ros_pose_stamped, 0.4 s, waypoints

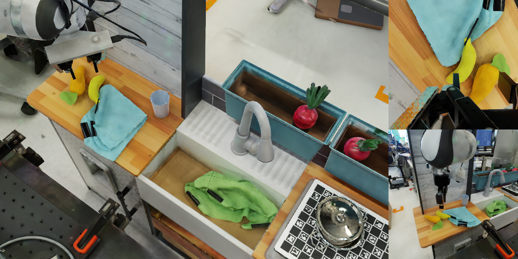R 586 209 106, 0 0 -100, -86 51 0, 51. Camera 235 -401 876, 42 32 -85, 60 -80 0
pose: {position: {x: 0.5858, y: 0.2088, z: 0.1057}, orientation: {x: -0.497, y: 0.868, z: 0.001, w: 0.001}}
gripper: {position: 0.0506}

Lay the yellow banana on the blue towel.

pose: {position: {x: 0.5879, y: 0.2081, z: 0.1050}, orientation: {x: -0.496, y: 0.868, z: -0.001, w: 0.001}}
gripper: {position: 0.0509}
